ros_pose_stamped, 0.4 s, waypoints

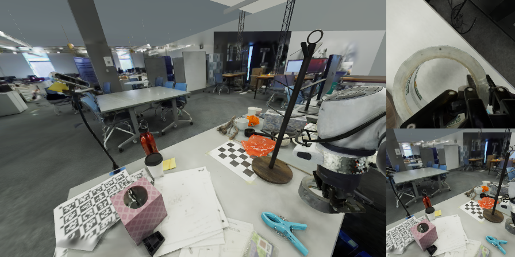R 439 -31 80, -21 -13 -97, -65 76 4, 16. Camera 519 410 479, 70 -55 -46, -64 -77 -6
pose: {position: {x: 0.4390, y: -0.0306, z: 0.0796}, orientation: {x: 0.348, y: -0.929, z: 0.022, w: 0.123}}
gripper: {position: 0.0155}

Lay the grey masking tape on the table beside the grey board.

pose: {position: {x: 0.4495, y: -0.0338, z: 0.0272}, orientation: {x: 0.341, y: -0.928, z: 0.035, w: 0.148}}
gripper: {position: 0.0004}
